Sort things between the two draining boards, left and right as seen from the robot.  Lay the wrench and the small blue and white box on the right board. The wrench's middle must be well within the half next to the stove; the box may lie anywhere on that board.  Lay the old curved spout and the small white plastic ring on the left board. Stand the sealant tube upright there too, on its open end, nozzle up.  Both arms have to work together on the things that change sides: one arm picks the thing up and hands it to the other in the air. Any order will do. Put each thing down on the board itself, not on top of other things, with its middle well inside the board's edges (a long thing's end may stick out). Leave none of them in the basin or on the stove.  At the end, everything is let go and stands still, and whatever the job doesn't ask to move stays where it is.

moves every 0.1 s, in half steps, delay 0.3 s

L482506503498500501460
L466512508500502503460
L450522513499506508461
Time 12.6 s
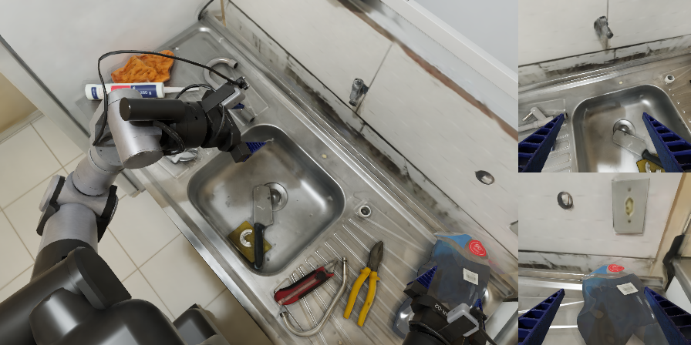C570 R608699258563525573575502434104e517697164 L499673342572559536544500410104e408675298

L439526516496508515480
L433526518496510521492e456462505
L435524517496512521500e456456508
L434526519496512521500
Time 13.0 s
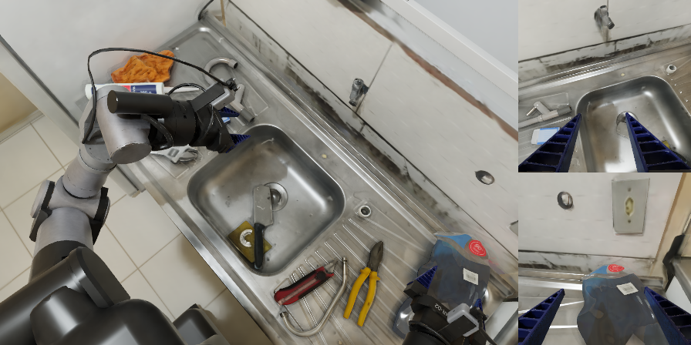C570 R608699258563525573575502434104e517697164 L492676343571563532540502409056e403674297

L433528518495512524500
L435528517495510524500
L436526515496512521500e464450505
L436528515496512521500e462444503
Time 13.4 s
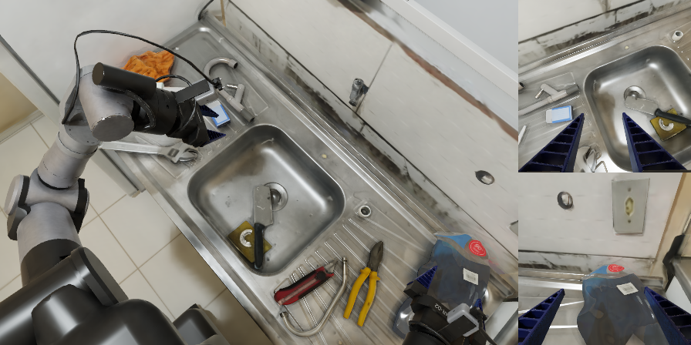C570 R608699258563525573575502434104e517697164 L478682346563574524530505405051e396666298

L432530519495510524500
L435530514494512522500
L435530514494512522500
L437530513494512522500e482448506
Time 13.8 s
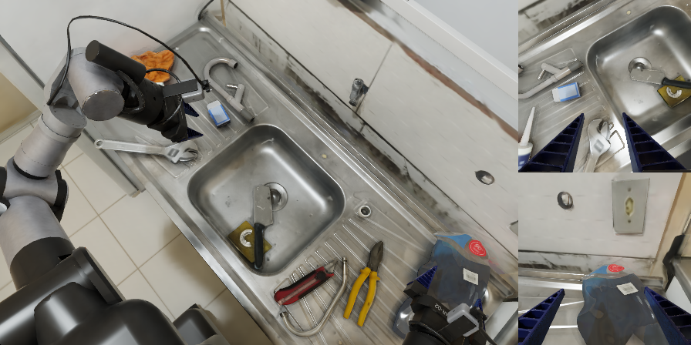C570 R608699258563525573575502434104e517697164 L465687349552584516520507402051e390657299

L437530513494512522500e482444506
L434534515495512524500
L437534513495512524500
L437532513495512524500
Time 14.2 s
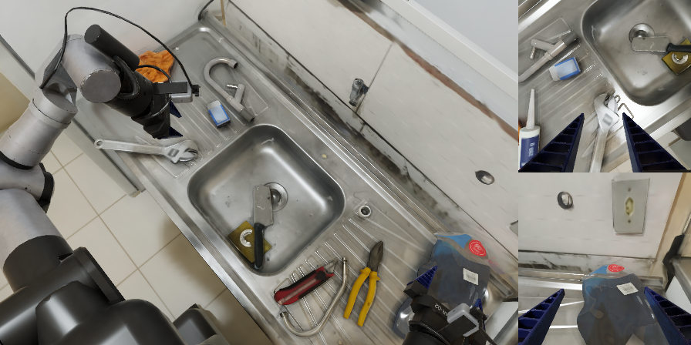C570 R608699258563525573575502434104e517697164 L452693352539592509508506401051e387649301

L440532513496512521500e499458508
L463520508497506512500e496462505
L466520505497504512500
L466524508497508512500
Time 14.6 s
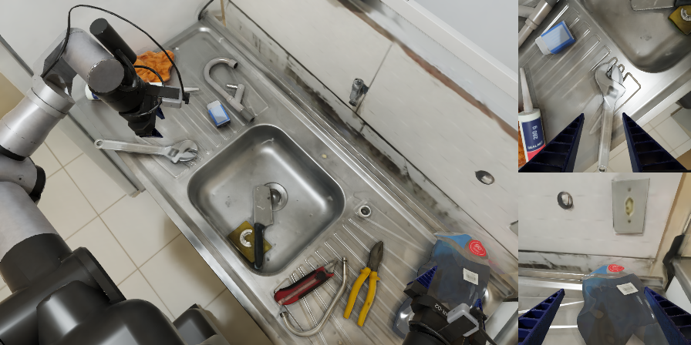C570 R608699258563525573575502434104e517697164 L439700355524597503497504400051e387643302

L467522510498508511500
L478514507500504507500
L486512505e498484501
L488516504500502503500e498484501
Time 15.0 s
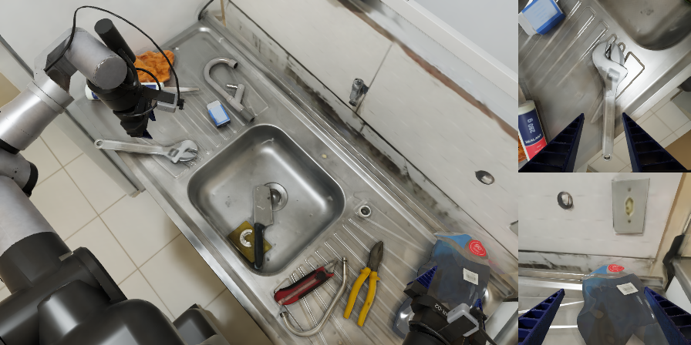C570 R608699258563525573575502434104e517697164 L432705356515599499491501400051e387638303

L484516502
L488512501
L492510503
L492510503500500503500
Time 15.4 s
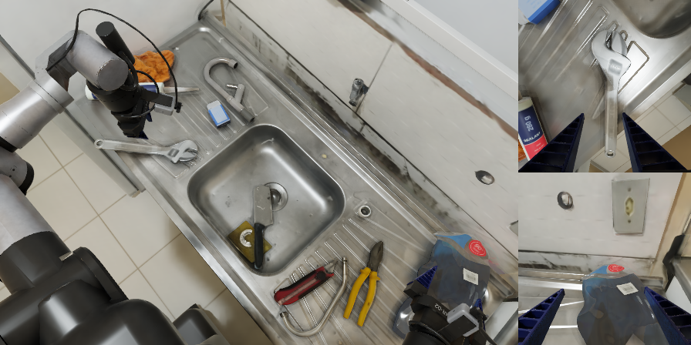C570 R608699258563525573575502434104e517697164 L429708357512599499489501401051e387636304

L493510500
L494508502
L494508502
L496506501
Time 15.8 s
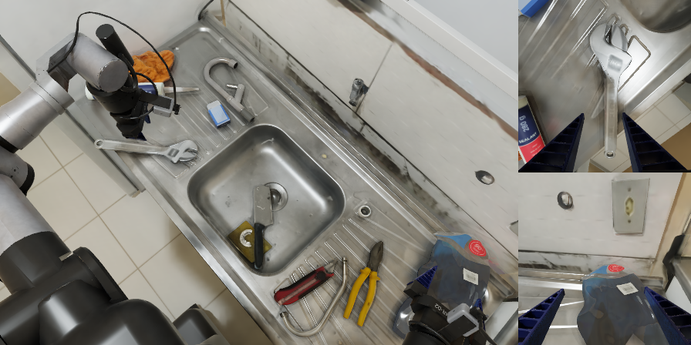C570 R608699258563525573575502434104e517697164 L427710357511599499489500401051e387637303

hold
hold
hold
L506526488
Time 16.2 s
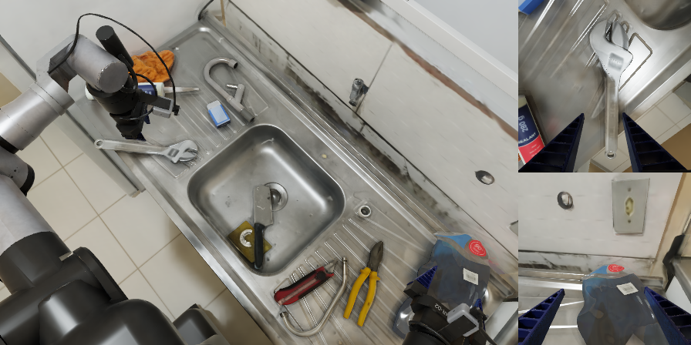C570 R608699258563525573575502434104e517697164 L427711357511599499489500401051e387637303

L512550476500502500500
L511548472
L509540486
L506538495
L506534498
L506528501
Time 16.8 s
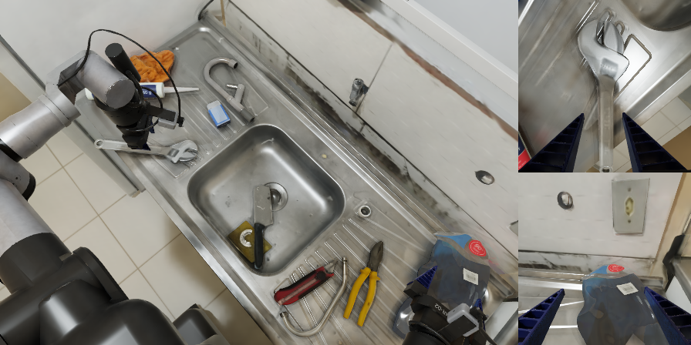C570 R608699258563525573575502434104e517697164 L428719354511599499488500401051e386641302

L506522501
L503518500
L503514500
L503510500e504494505
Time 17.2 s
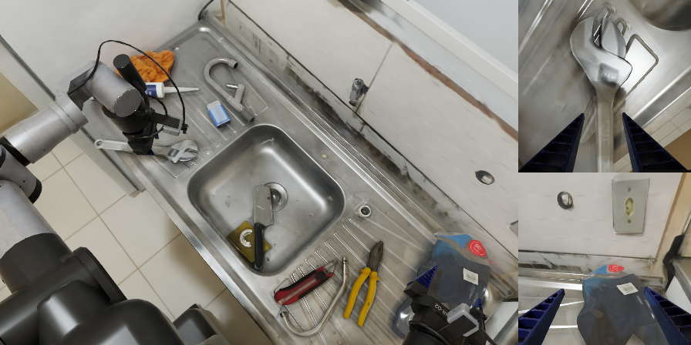C570 R608699258563525573575502434104e517697164 L429726353511599499488500401051e387644302

L503510500e504492505
L500510500
L502510499
L503506500
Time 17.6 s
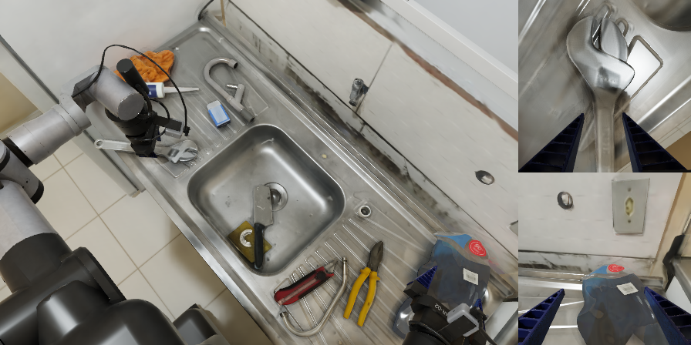C570 R608699258563525573575502434104e517697164 L430729353511599499488500401051e388645302

hold
hold
hold
hold
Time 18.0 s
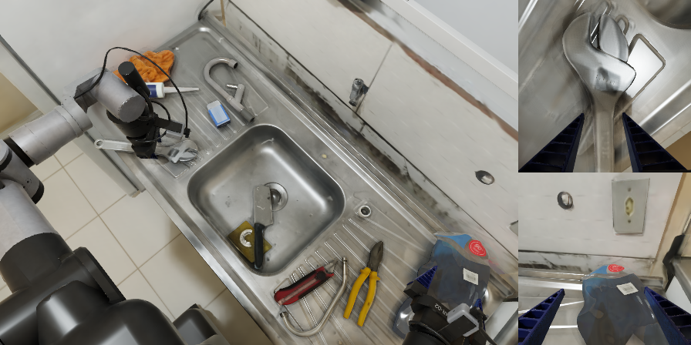C570 R608699258563525573575502434104e517697164 L430731353511599499488500401051e388645302

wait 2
R491500502 L501500502500500500460
R481498504 L501500502500500500460
R467498510501498504500 L500500500498500501464
R460496513502496506500e511496474 L500500500500500500471
R460496513502492513460e533490460 L500500500500500500471
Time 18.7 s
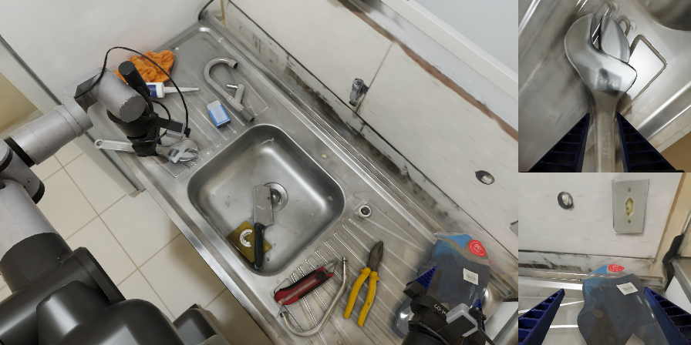C570 R607699258564525573575501434104e517697164 L430731353511599499488500401033e388645302

R460498513500488517460 L500500500500500500471
R466494511504488519465 L500482500
R469494508506488521484e540486473 L500464500
R475494506503490520494e544482472 L510442500e495456506
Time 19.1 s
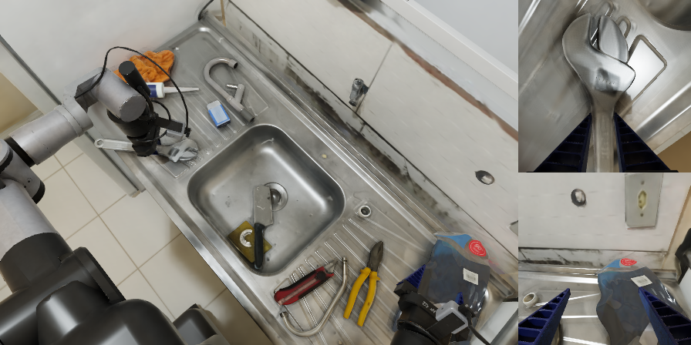C570 R599699260558530576577509437079e519696160 L430731353511599499488500401030e388645303

R470494510502488519500 L516432495500500500490e498454507
R470494510503488520500 L530438487495498496490
R475496506503488520500 L543446480490494493490
R475496506504488519500 L550452477483490490490
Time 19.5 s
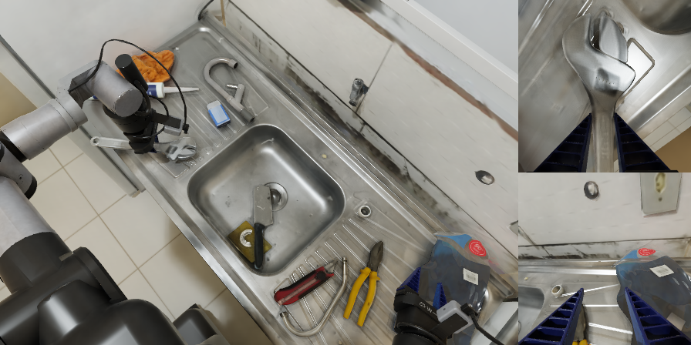C570 R592698262546536581580523444054e526694156 L430723352510599498489499401030e387640303

R476498505503490520500 L555456476479488488490
R475498506504490522500 L554464475478484487490
R475496506504490522500 L557468472476484485490
R476498505503490520500 L558472471476484485490
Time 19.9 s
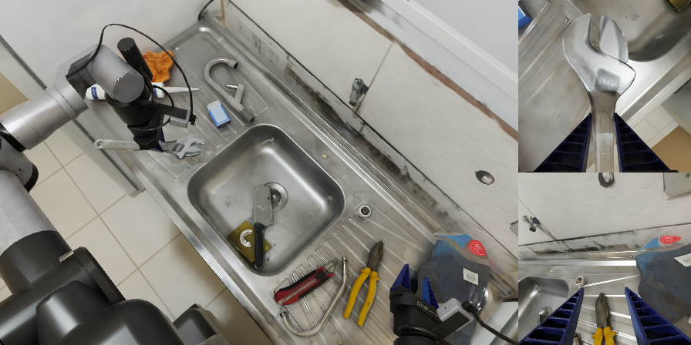C570 R586697264532540586580538453054e530692155 L439713347516598488495488401030e390637306

R476496508503490520500 L560474470475484486490
R475498506503488520500 L559476468475484486490
R475496506503488520500 L560476467475484484490
R478498507503490520500 L560478467475484484490e516504508
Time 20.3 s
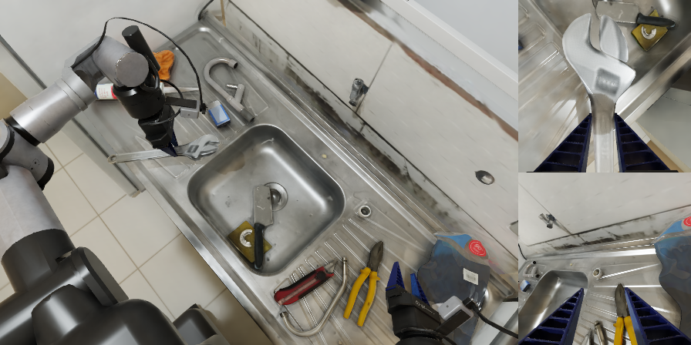C570 R579697266518541589576552461054e534690155 L450707340527592473505471405030e395639308

R476498508504490522500 L560480467475484486490e516504508
R475498506504490522500 L558482471476484488490
R475498506503490520500 L563480467474486485490
R473498508503488520500 L562482466474486485490
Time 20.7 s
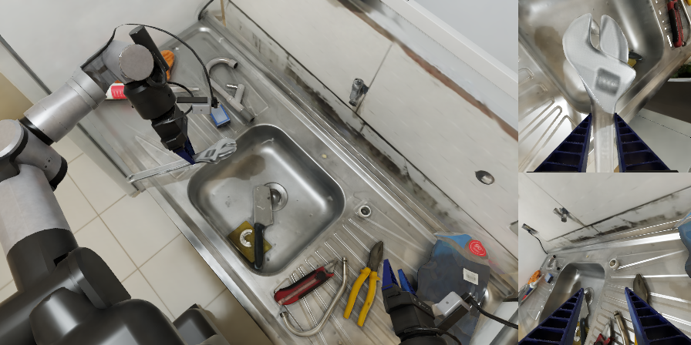C570 R573696268503540591570565469054e537689156 L462703333541582460512452413030e398643310

R472496509504488522500 L562482466476484485490
R474496509504490522500 L562482466476484485490e505520496
R474498509504490522500 L561480464474486485490
R472498509504490522500 L559486465474486485490
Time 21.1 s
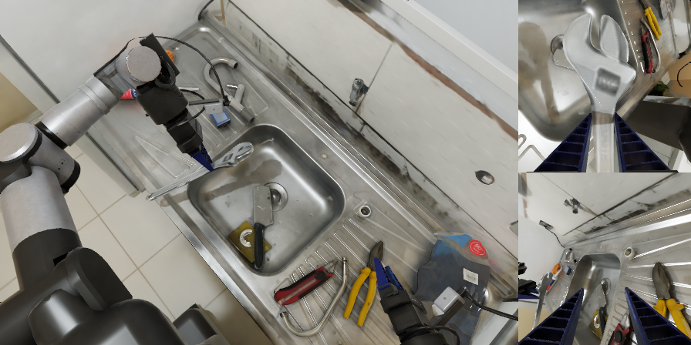C570 R567695269489537592561576476054e538689158 L475701326553570451517435426030e401648311

R472498509504488522500 L564484465475484484490
R473496510504488522500 L564484465474484485490
R474496509504490522500 L561482464474484485490
R472496509504488522500 L561484464474484485490
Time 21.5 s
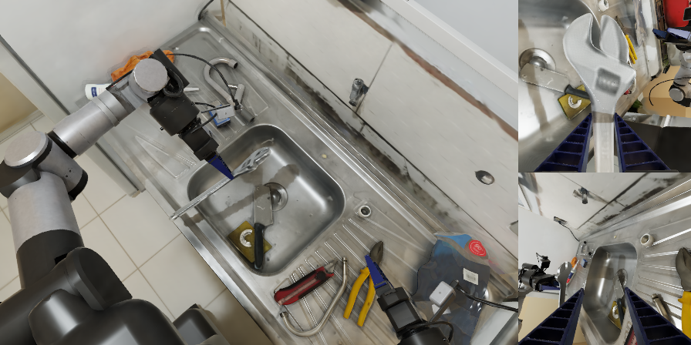C570 R560695271476532592549586483054e539689162 L487699319565554447518421441030e403654309

R472498509504488522500 L561482464475486484490
R473498510504490522500 L561482464475486484490
R470500510504488522500 L559484463474484485490
R470498510504488522500 L559486463474484485490
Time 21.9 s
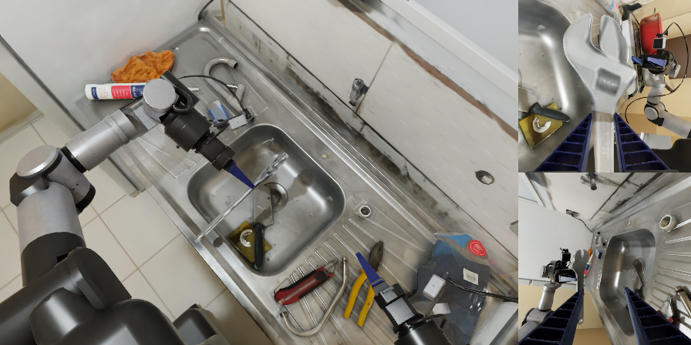C570 R554694273463524590536593490054e539689166 L500697312576537447516410460030e403662305

R470498510502488523500 L561484464474486485490
R470498510503488520500 L561484464474486485490
R470498510503488520500 L558484464475486484490e520554457
R480498507502494513500 L535488476484492489490e514536469
